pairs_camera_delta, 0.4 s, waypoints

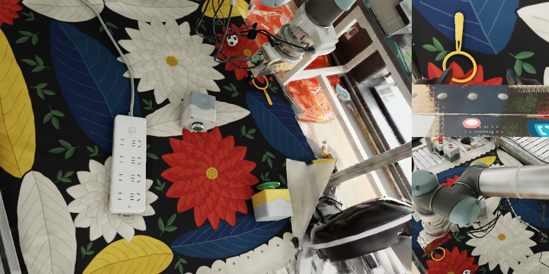R 151 -177 1023, -39 38 84, -82 26 -51, 79. Camera 760, 39 -39 -83

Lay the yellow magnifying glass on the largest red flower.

position x=+22 y=-1 z=+34 rotation rx=-0.3 ry=+0.4 rz=-0.3 grip=-8
